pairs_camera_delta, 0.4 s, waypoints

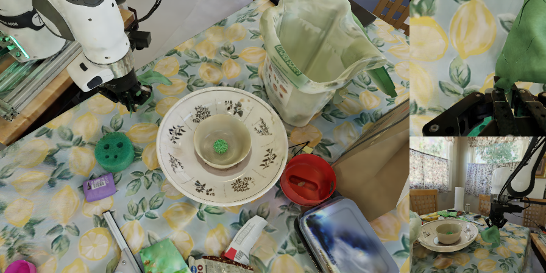R -192 -79 737, -1 44 90, 99 10 -3, 10. Camera 702, 0 -45 -89

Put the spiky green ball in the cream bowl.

position x=-5 y=+7 z=+27 rotation rx=-0.7 ry=-1.9 rz=-4.2 grip=-10
